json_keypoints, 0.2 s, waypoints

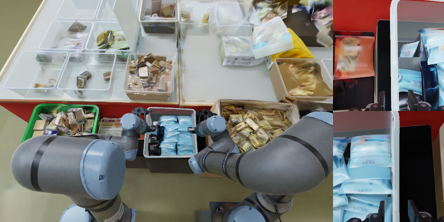R 444 -181 11, 27 14 -95, 0 -99 -14, 35. L 444 104 17, 27 -14 -95, 0 -99 14, 36. Camera 37 -8 999, 48 0 -88, 2 -100 1
{"right": {"points": [412.6, -197.7, 125.0, 444.5, -153.6, 14.5, 444.4, -208.4, 6.5]}, "left": {"points": [411.9, 120.6, 131.5, 444.3, 76.6, 21.1, 444.4, 131.7, 13.2]}}

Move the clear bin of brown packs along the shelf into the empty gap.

{"right": {"points": [412.8, -198.6, 143.0, 443.7, -154.3, 32.2, 443.5, -209.5, 24.1]}, "left": {"points": [411.4, 122.6, 147.5, 442.8, 78.7, 36.8, 442.7, 133.9, 28.9]}}
